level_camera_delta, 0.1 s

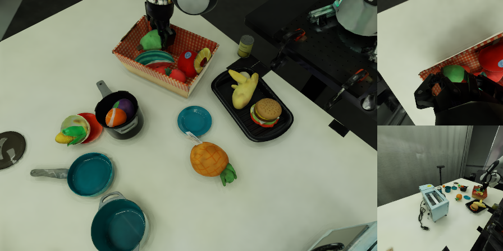R -91 581 595, -12 99 7, 50 12 -86, 58. Camera 650, 0 89 45, 100 0 0

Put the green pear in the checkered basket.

R497505500500500500459
